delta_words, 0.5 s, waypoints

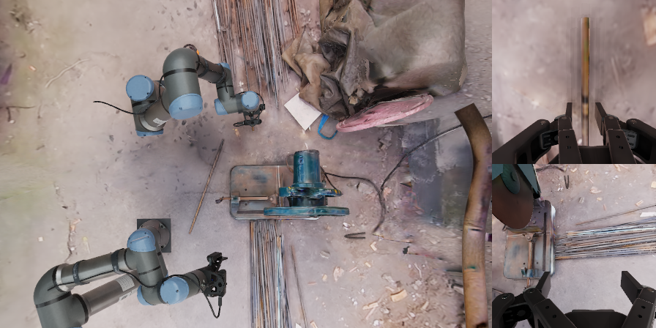R -124 1464 -368, 45 89 -2, -2 -1 -100, 87. L -37 1986 303, 0 100 0, -100 0 -9, 31. Camera 2009, -3 100 2, 100 3 0

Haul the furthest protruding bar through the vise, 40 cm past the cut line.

L right 1 down 11 tipaway 0 close 1
